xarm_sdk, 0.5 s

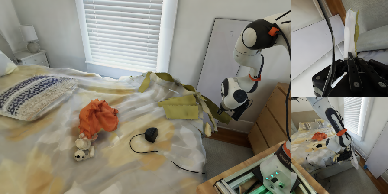R 510 -247 22, 49 -42 -76, -22 79 -57, 5. Camera -68 646 712, 75 -35 -56, -40 -91 4
arm.set_servo_cartesian([509.9, -246.7, 21.9, -143.1, 17.2, -152.2])
arm.set_gripper_position(52)

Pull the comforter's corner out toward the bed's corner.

arm.set_servo_cartesian([512.7, -254.4, 40.3, -124.1, 16.3, -137.4])
arm.set_gripper_position(0)
